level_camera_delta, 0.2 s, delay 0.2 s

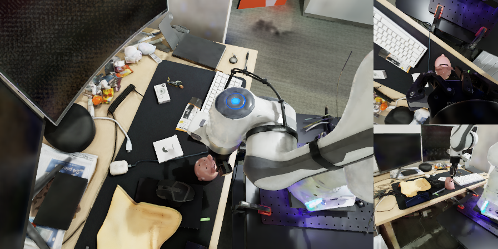R 91 716 247, 1 100 2, 29 1 -96, 66. Camera 839, 0 89 46, 100 0 0

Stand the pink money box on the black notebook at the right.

R483499495499500501522
